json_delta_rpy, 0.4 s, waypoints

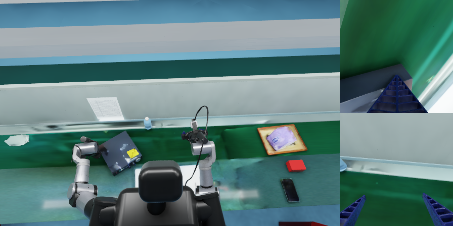R 533 -225 218, 79 11 -60, 15 -99 1, 103. L 495 444 50, 36 9 -93, 80 48 36, 0. Camera -139 -49 1429, 56 -2 -83, -5 -100 0

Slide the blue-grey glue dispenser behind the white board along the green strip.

{"left": {"position": {"x": 3.3, "y": 2.2, "z": -18.1}, "rotation": {"roll": -0.8, "pitch": -2.0, "yaw": -1.8}}}
